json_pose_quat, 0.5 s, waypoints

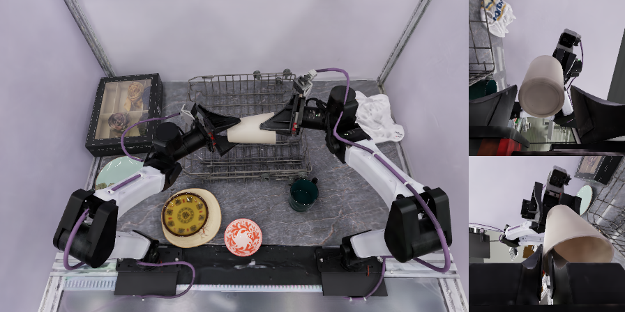R 286 -47 321, 22 98 -4, 32 -11 -94, 7. L 298 34 280, 53 -85 3, 1 4 100, 85. Camera -171 9 950, 50 4 -87, 1 -100 -4
{"right": {"position": [0.286, -0.047, 0.321], "rotation": [0.666, -0.719, -0.044, -0.193], "gripper": 0.007}, "left": {"position": [0.298, 0.034, 0.280], "rotation": [0.691, 0.668, 0.203, 0.189], "gripper": 0.085}}

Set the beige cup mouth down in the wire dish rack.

{"right": {"position": [0.286, -0.047, 0.323], "rotation": [0.670, -0.716, -0.044, -0.193], "gripper": 0.000}, "left": {"rotation": [0.691, 0.669, 0.201, 0.187], "gripper": 0.045}}
